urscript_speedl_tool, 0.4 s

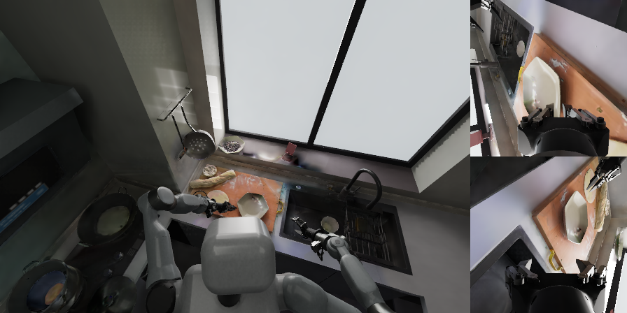R 315 1171 493, -44 63 64, -37 -77 52, 88. L -38 1221 626, 74 64 22, -61 77 -19, 19. Camera 1499, -2 74 67, 100 3 0

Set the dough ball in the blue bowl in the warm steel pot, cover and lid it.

speedl(in_tool([0.000, 0.000, 0.000, 0.00, 0.00, 0.00]), a=5) # right
rq_move(1) # right
speedl(in_tool([-0.003, 0.009, 0.056, 0.00, 0.00, 0.00]), a=5) # left
rq_move(198) # left
